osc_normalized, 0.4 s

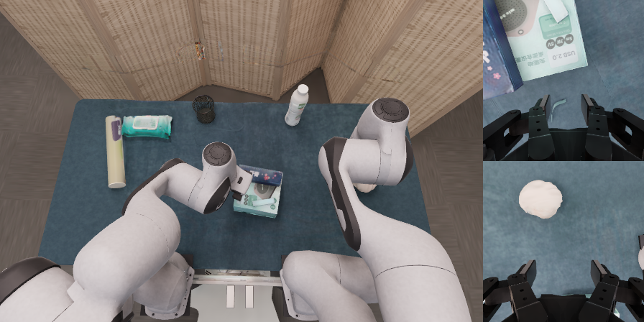R 316 -355 289, -2 -14 -99, -98 18 0, 66. L 273 42 148, -2 -1 -100, -92 40 1, 38. Camera 28 -9 1103, 35 0 -94, 1 -100 1

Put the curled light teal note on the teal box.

[0.000, 0.000, 0.000, 0.000, 0.000, 0.000, -0.54, 0.185, 0.192, -0.246, 0.004, -0.002, -0.309, 0.10]
